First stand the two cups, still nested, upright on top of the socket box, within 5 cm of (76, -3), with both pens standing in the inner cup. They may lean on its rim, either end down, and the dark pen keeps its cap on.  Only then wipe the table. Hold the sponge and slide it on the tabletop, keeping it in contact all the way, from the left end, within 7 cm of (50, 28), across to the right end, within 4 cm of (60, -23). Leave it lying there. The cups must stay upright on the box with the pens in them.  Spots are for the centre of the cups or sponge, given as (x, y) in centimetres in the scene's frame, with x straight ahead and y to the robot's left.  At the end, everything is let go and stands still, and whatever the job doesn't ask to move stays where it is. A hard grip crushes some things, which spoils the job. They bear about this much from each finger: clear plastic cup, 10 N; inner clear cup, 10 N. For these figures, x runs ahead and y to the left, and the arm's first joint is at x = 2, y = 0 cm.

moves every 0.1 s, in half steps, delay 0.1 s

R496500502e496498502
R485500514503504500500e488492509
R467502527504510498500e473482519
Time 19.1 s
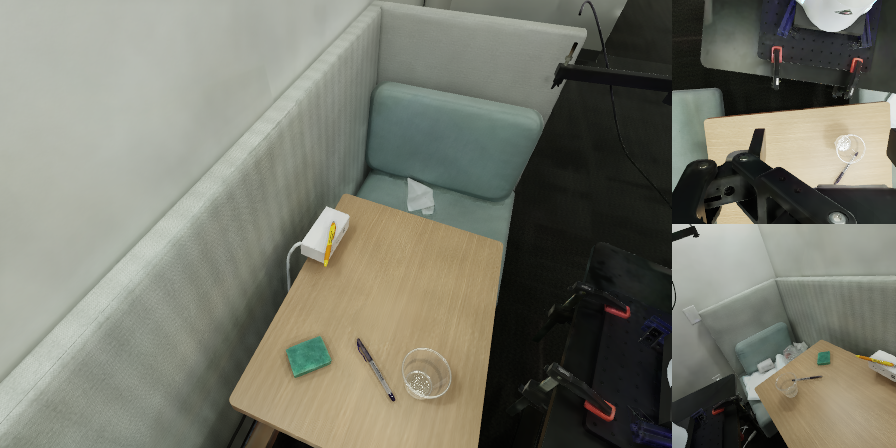C549 R616547349516597482455491411088e686490277

R444502548508518496500e452470534
R419504567511526496500e427458550
R393508585515532494500e405452566
R371516598515536494500e383448582
R351528608516540492500e363452595
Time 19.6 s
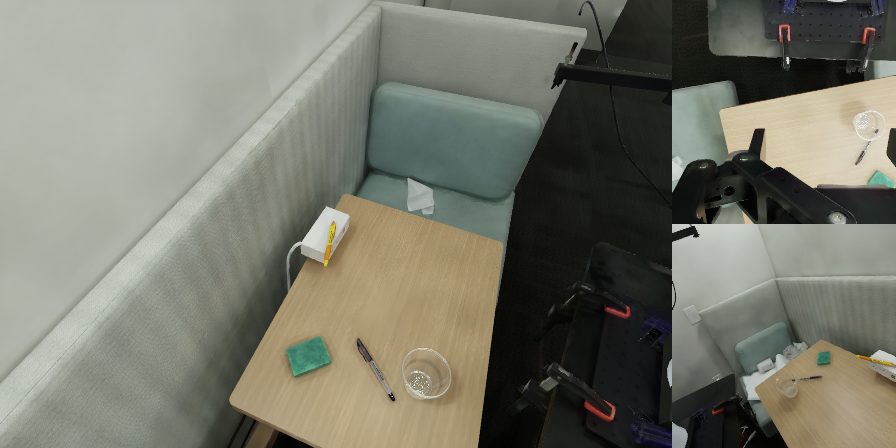C549 R601551361515598488441499420088e674485286

R335544616516544492500e345458606
R320562622515546494500e329472616
R307584625516548495500e319488624
R300606625515550496500e312508629
R294628620516552499500e308530631
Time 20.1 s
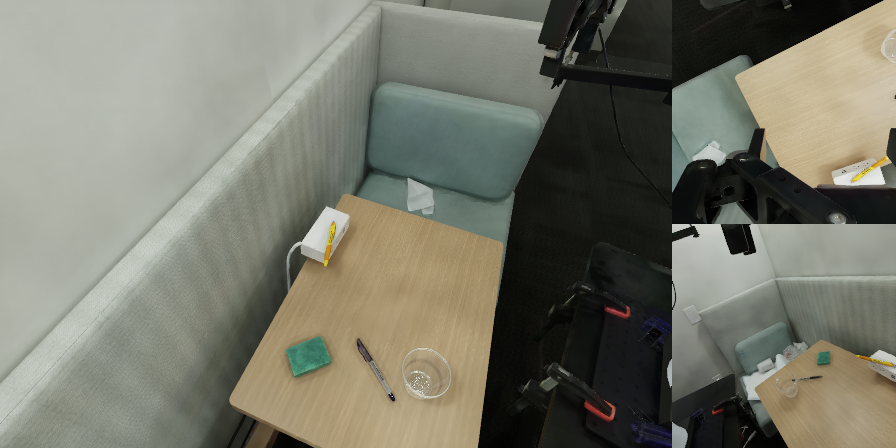C549 R570566382515599496420509440088e648482303

R293648612513552502500e309552629
R351608581509538502500e360546595
R358622575508538503500e366562591
R351638571508542506500e370580589
R335668566510546510500e362600593
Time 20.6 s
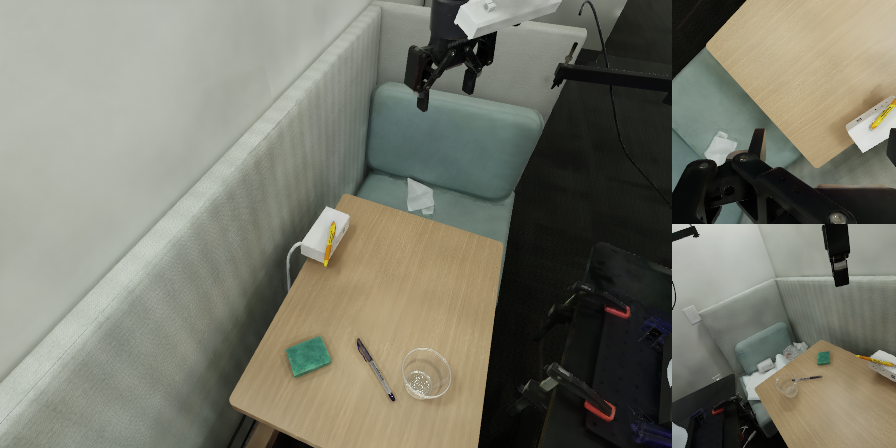C549 R545589395513599500409512461088e623490320

R332700556507548510500e358622595
R342718546504548511500e363638592
R359720537503548512500e376648581
R377710527503546512500e393648569
R392694516502544511500e412644556
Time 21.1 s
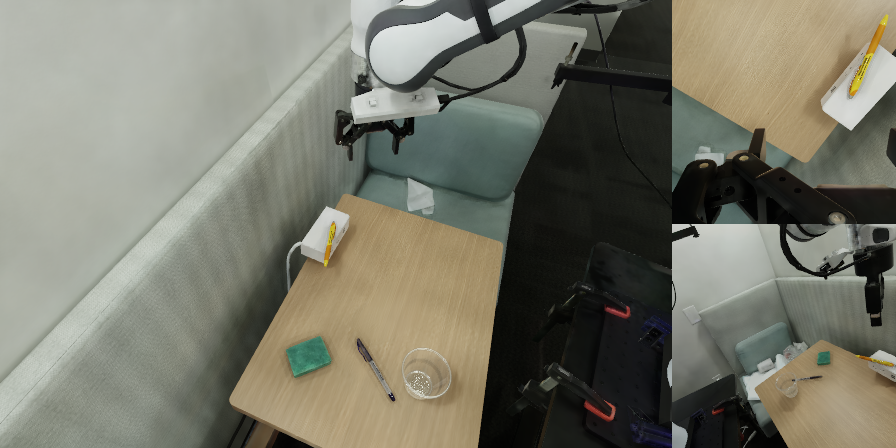C549 R518633400507600501401507491088e601512334

R407672510502540511500e428634546
R421648505499536512500e443622535
R435622503499532512500e457604527
R449592504500526510500e470582520
R461558505500518507500e480558513
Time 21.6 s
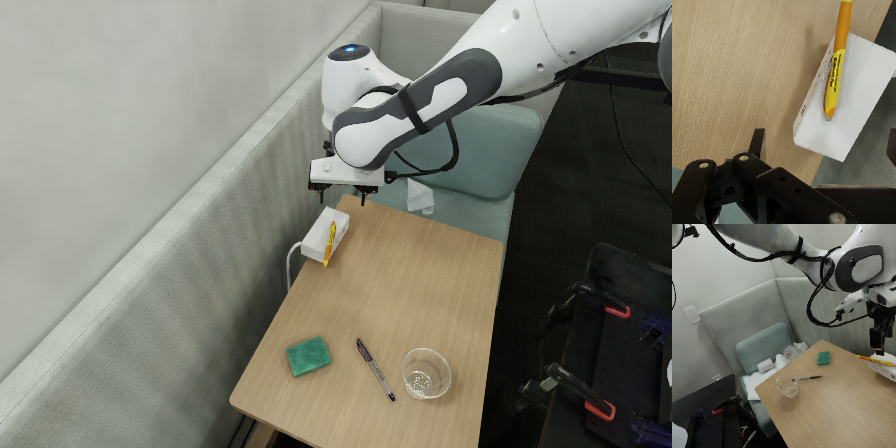C549 R509659399503600500400503510088e591529340

R471528505501512506500e490534507
R475506506499508504500
R481496506499504504500
R485494504
R488496503
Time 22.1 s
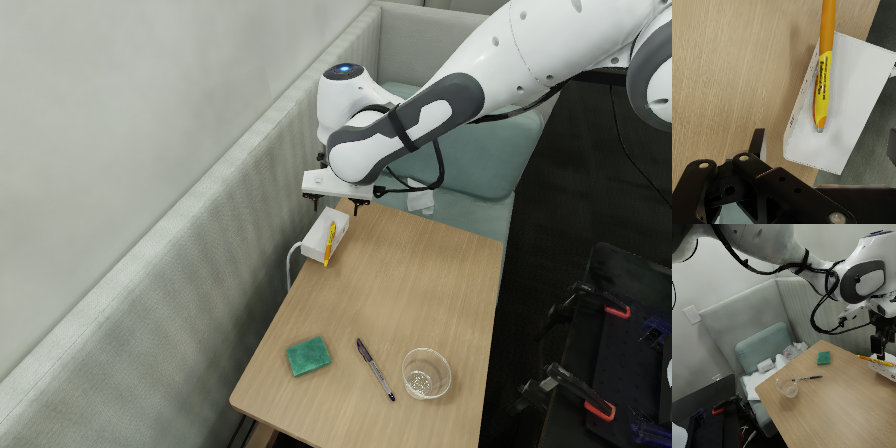C549 R507662400501600501401501513088e589534341

R489498502
R492498501
R494500501
hold
hold
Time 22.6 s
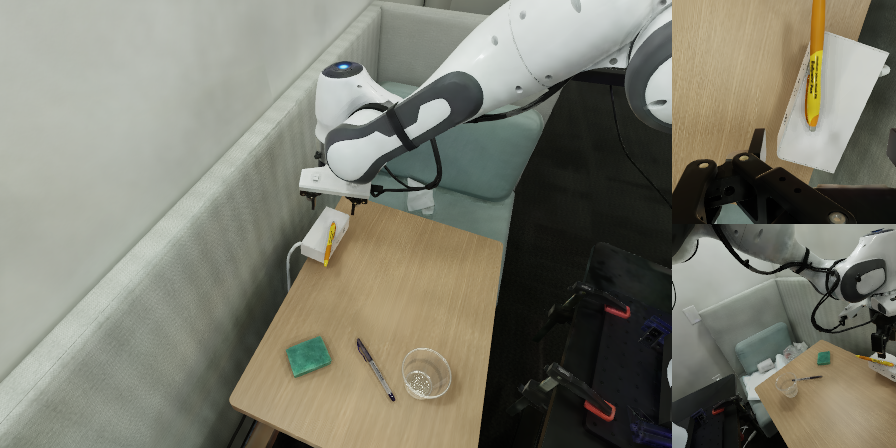C549 R505662400500600500401500514088e589535341

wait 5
R504498498
hold
hold
hold
hold
R502522501500502500460
R503540502500502500460
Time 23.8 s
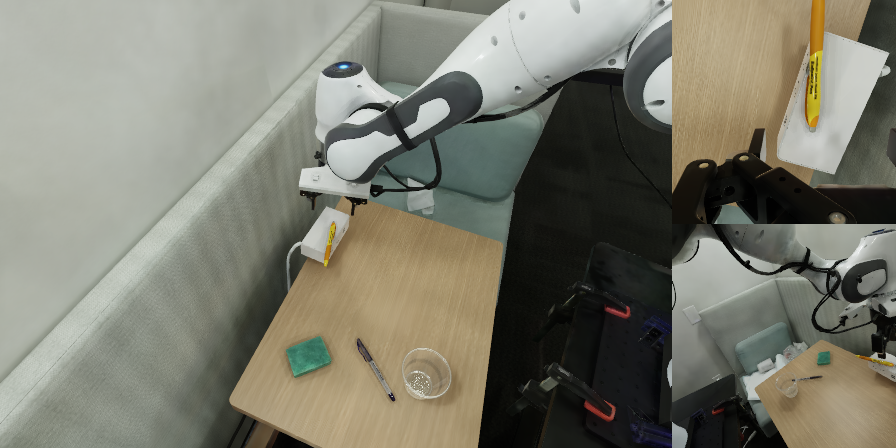C549 R505663400500600499401500514080e589536342

R503542502500502500460
R501550506502502501464
R494546508503502502473
R490544510503502502482
R489536512505502504491
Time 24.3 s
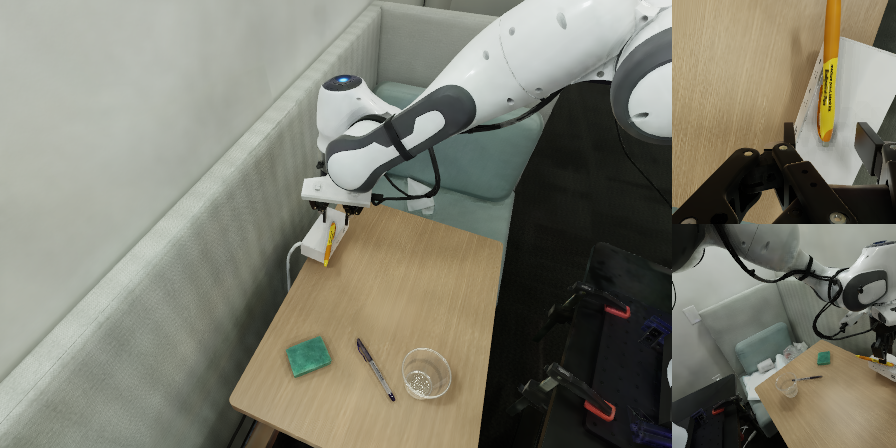C549 R507670399502600498401502515040e588539343

R488532513505500504500
R488528513504500505500
R488526513505500506500
R489526512505500506500
R490528510505500504500
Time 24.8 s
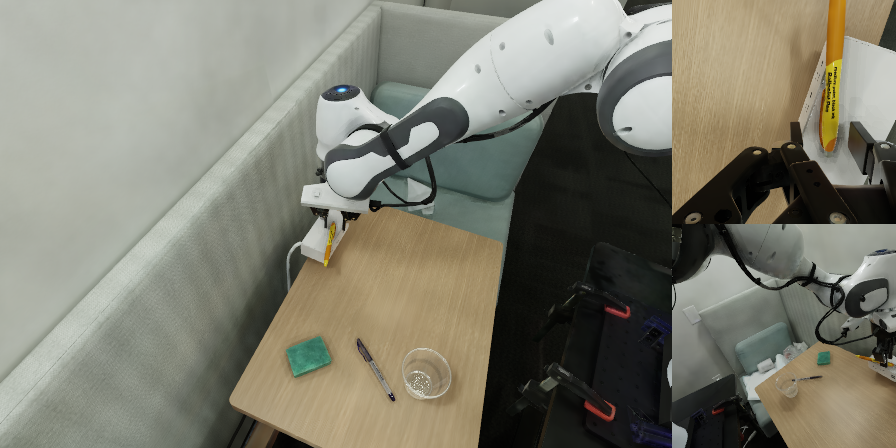C549 R507674399502600498401502515040e587543343

R490524510
R490518510505500504500
R490514510505500504500
R490510510505500504500
R490508510505500504500
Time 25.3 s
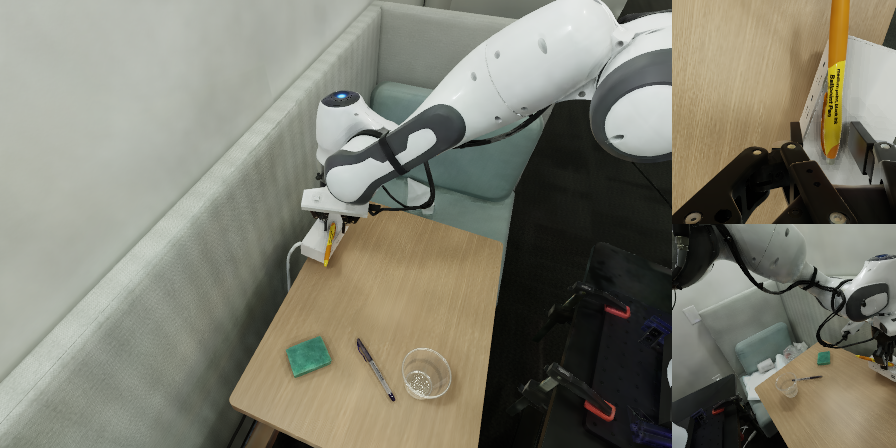C549 R507676399502600498401502515040e587545343

R490506510505500504500
R492506507
R495506506
R498504503
hold
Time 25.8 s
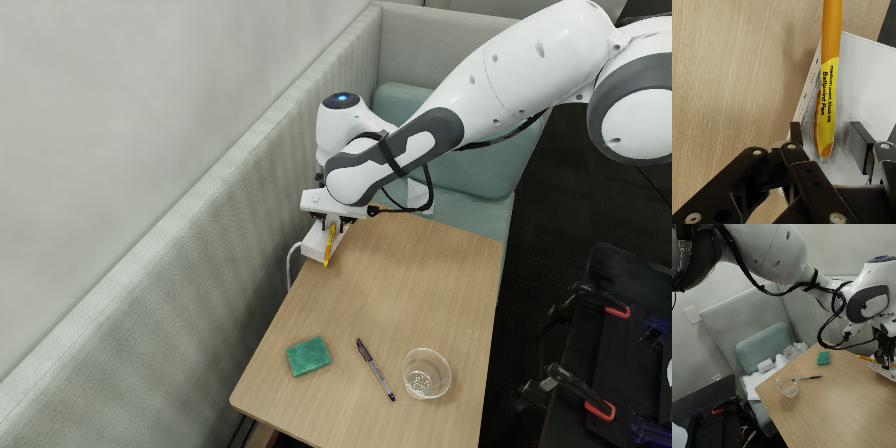C549 R506677400500600499401500515040e587546343

hold
hold
hold
R503500500500500500460
R503502500500500500460
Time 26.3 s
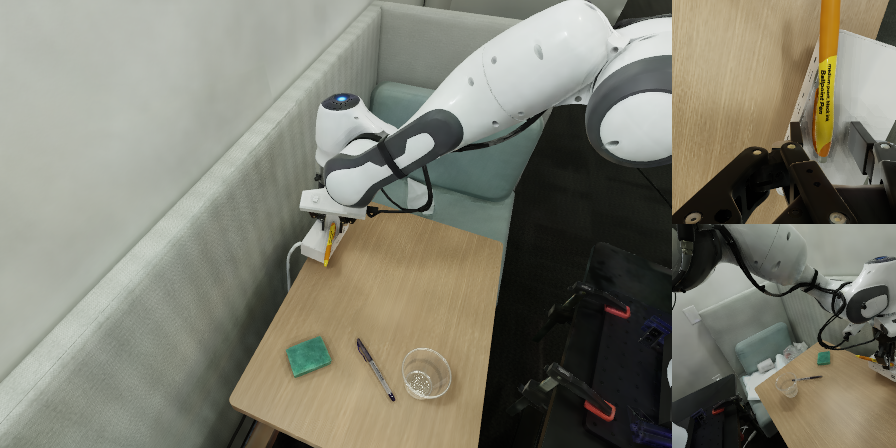C549 R505677401500600500401500515032e587546343

R503502500500500500463
R503502500500500500472
R501502498500500500481
R501502498500500500485
R501502498500500500485
